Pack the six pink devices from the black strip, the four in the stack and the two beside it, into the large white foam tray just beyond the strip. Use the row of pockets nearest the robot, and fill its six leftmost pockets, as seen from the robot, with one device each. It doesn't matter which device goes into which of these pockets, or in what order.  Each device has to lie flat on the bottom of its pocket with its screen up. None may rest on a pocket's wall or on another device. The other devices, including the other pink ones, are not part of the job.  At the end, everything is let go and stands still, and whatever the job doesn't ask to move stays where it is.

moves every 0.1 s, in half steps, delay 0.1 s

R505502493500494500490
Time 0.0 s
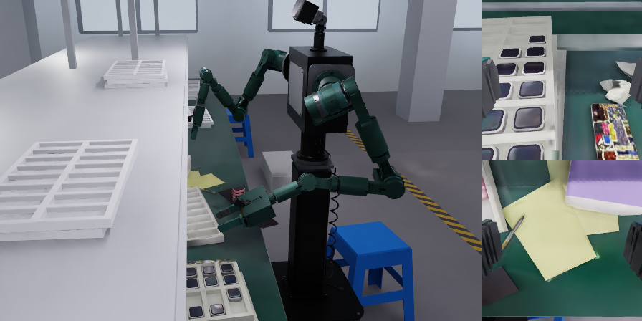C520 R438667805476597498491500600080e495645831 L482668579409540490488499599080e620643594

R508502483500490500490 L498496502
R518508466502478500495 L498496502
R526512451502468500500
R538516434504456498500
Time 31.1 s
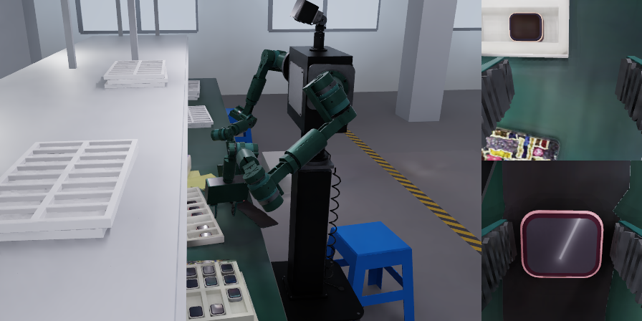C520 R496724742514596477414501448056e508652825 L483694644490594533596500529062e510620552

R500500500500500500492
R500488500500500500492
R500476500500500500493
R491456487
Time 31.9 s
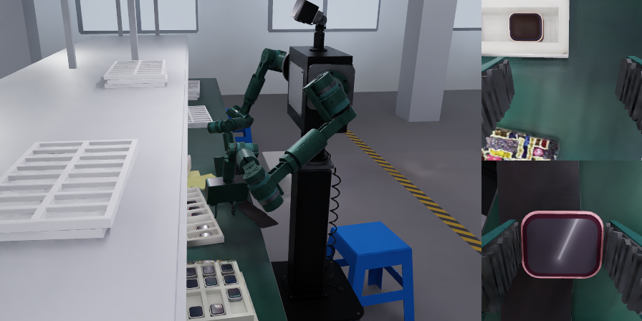C520 R491712733514595473413499451051e503650818 L483694644490594533596500529062e510620552

R432472392484512500490
R430478385482512500490
R428482387480514500490
R430490389478514500490
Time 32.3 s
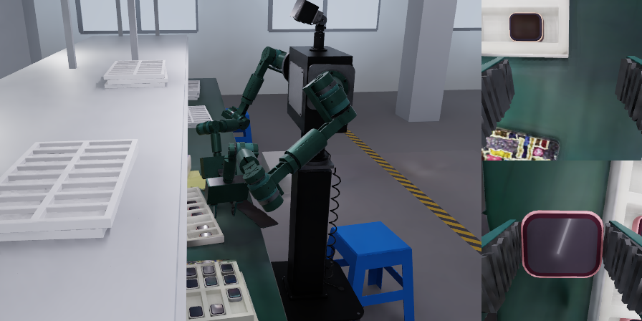C520 R476707709510591460408493460051e499648801 L483694644490594533596500529062e510620552

R432496394478514498490
R442504407482512498490
R450508422484508498490
R467518450492506499490
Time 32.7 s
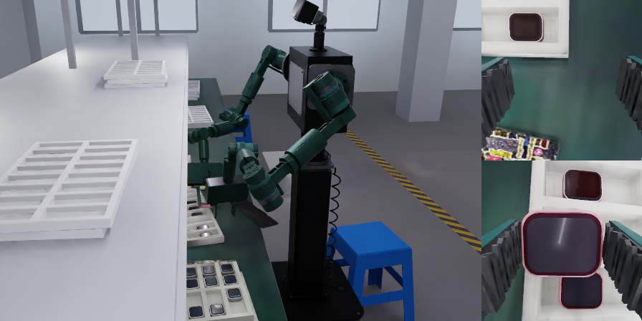C520 R462707688507584446405489470051e496643787 L483694644490594533596500529062e510620552

R483530474500504500490
R491526489508500503490
R494516495513500506490
R498506498510500503490
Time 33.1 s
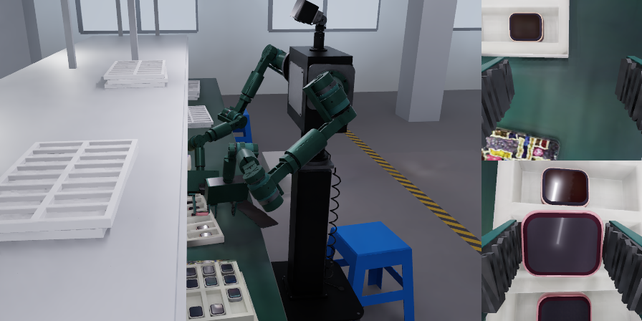C520 R458712683505585448405489472051e495640779 L483694644490594533596500529062e510620552

hold
hold
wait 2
R500508500
R500514500
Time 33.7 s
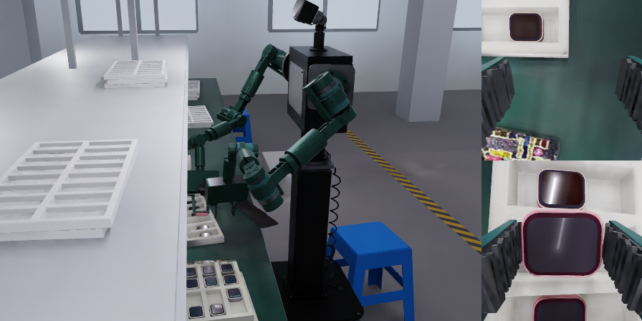C520 R458713683504586450405488472051e495638777 L483694644490594533596500529062e510620552

R498522500
R496526500
R497518506506502501490
R497508510510502503490
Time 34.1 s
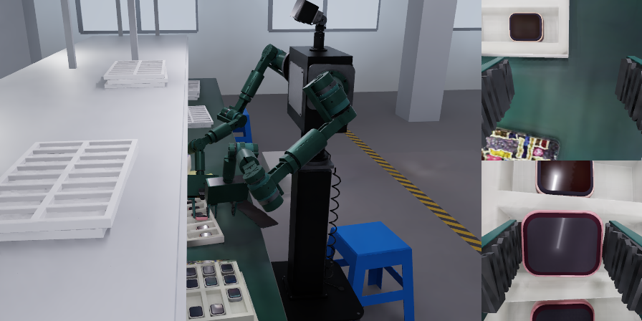C520 R458718684504587451405489472051e495637775 L483694644490594533596500529062e510620552

R496508504516502504490
R498512500520502504490
R499510494518500504490
R498512496518502504490
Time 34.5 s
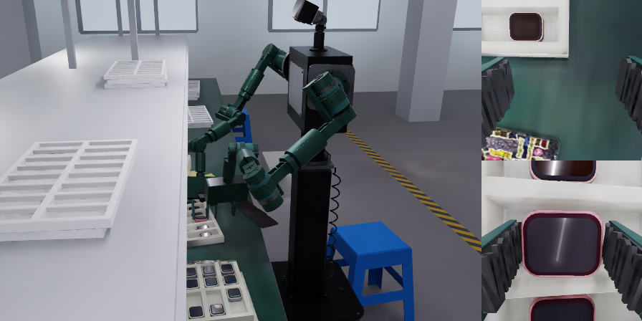C520 R457720684501592462405490472051e494633770 L483694644490594533596500529062e510620552

R498508496514502504490
R498506496512500503490
R500504498506500503490
hold
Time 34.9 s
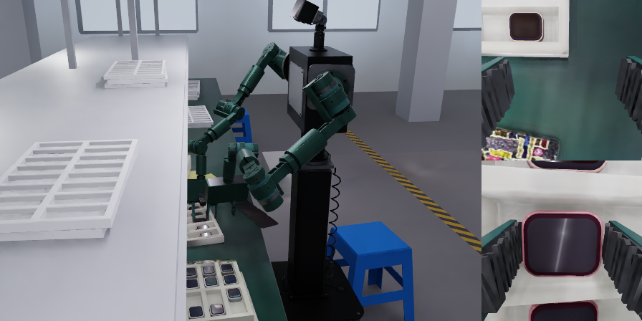C520 R457722684498596471405490472050e492625762 L483694644490594533596500529062e510620552

Re496492498
Re494490495
hold
hold
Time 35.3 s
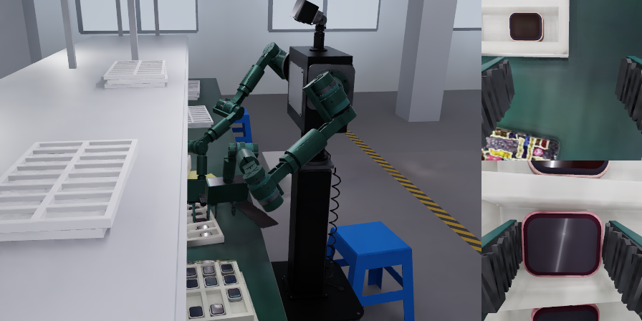C520 R457722684498596471405490472050e492624762 L483694644490594533596500529062e510620552

hold
hold
R500500500500500500514
R500500500500500500514
R500498500500500500508
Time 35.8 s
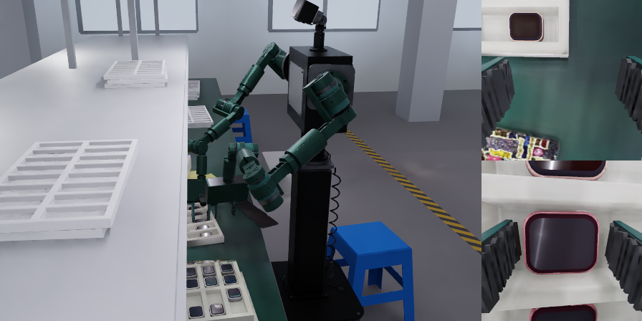C520 R457722683498596471405490472060e492624762 L483694644490594533596500529062e510620552

hold
R502486500
R502474500
R506460503
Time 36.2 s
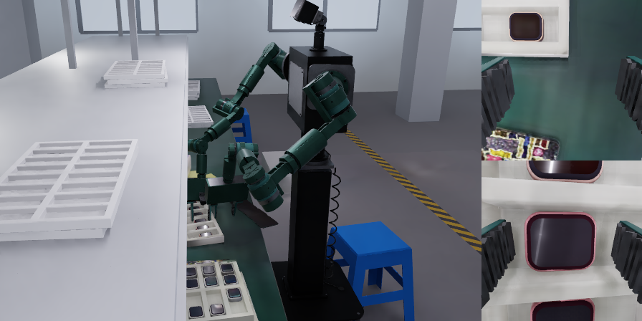C520 R457720683498596471405489472064e492626763 L483694644490594533596500529062e510620552

R506446503
R511456529
R514464554
R522468591
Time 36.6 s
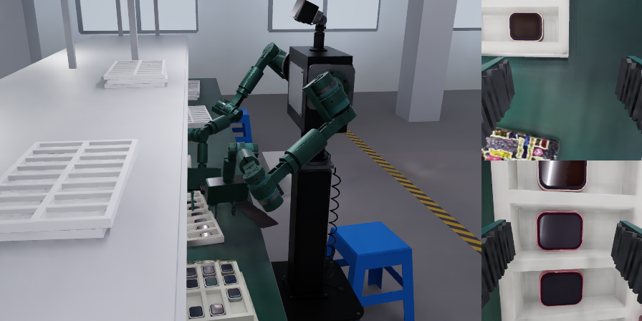C520 R458709687498596471405489472064e490631772 L483694644490594533596500529062e510620552

R526470622
R527472634
R526474640
R527472634
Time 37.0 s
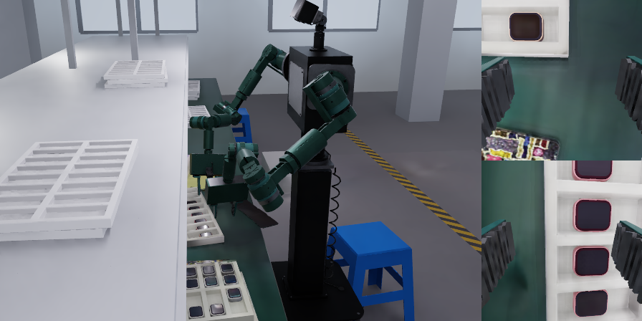C520 R463701711498596471405489472064e489640797 L483694644490594533596500529062e510620552

R526472624
R520480607
R517484584
R512492556
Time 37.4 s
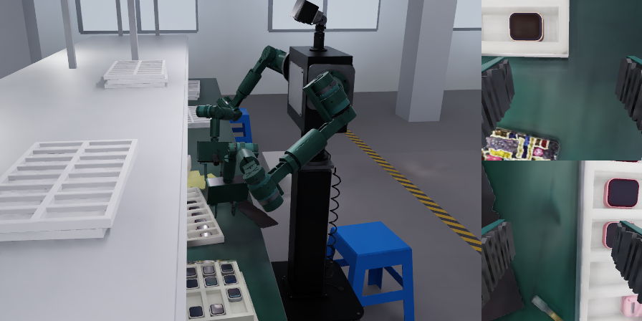C520 R468696735498596471405489472064e489641820 L483694644490594533596500529062e510620552

R508496533
R506498517
R503500506
R502500500
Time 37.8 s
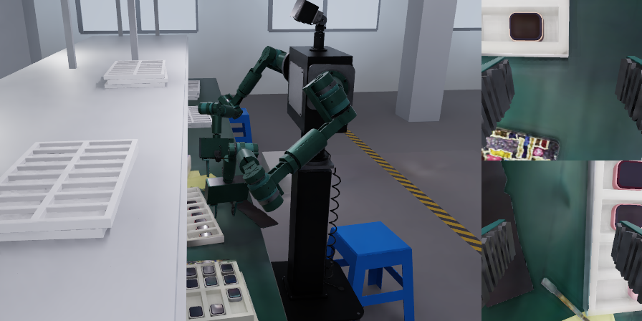C520 R470695741498596471405489472064e490641827 L483694644490594533596500529062e510620552

hold
hold
hold
hold
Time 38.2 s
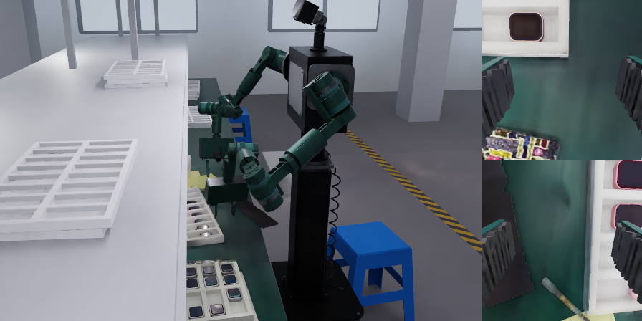C520 R470695741498596471405489472064e490641827 L483694644490594533596500529062e510620552

hold
hold
hold
hold
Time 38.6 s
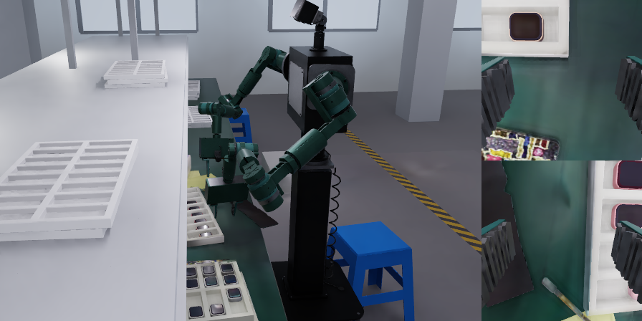C520 R470695741498596471405489472064e490641827 L483694644490594533596500529062e510620552

hold
hold
hold
hold
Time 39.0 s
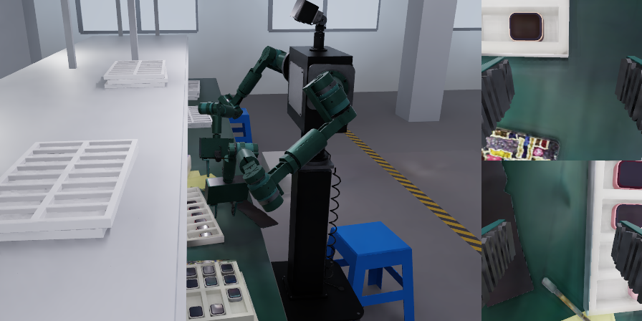C520 R470695741498596471405489472064e490641827 L483694644490594533596500529062e510620552

done
